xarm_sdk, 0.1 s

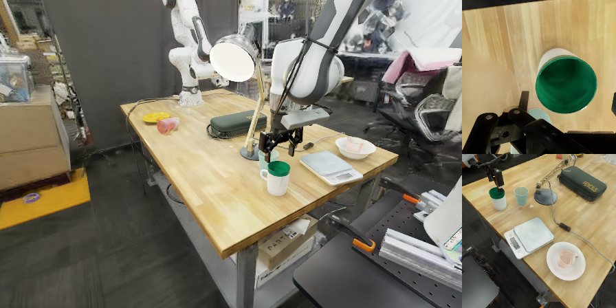R 448 68 130, -1 0 -100, 18 98 0, 87. Camera 11 560 508, 72 -50 -49, -58 -82 -2
arm.set_servo_cartesian([448.5, 68.1, 130.3, 180.0, -0.7, 169.9])
arm.set_gripper_position(842)

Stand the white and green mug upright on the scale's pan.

arm.set_servo_cartesian([448.4, 68.4, 122.8, 179.8, -0.2, 170.3])
arm.set_gripper_position(846)
